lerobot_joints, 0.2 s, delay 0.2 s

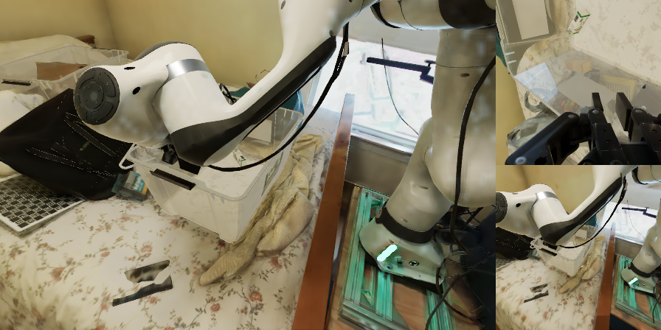R joints 8 22 28 -105 -55 97 51, 579 147 324, 22 -71 -66, 0 68 -73, 20. Camera 225 560 679, 31 -72 -62, -89 -45 7
{"j1.pos": 7.6, "j2.pos": 22.2, "j3.pos": 27.6, "j4.pos": -104.6, "j5.pos": -54.9, "j6.pos": 96.8, "j7.pos": 50.9, "grip.pos": 23}

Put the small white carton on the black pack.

{"j1.pos": -0.4, "j2.pos": 16.6, "j3.pos": 25.5, "j4.pos": -109.1, "j5.pos": -45.3, "j6.pos": 104.6, "j7.pos": 51.1, "grip.pos": 35}
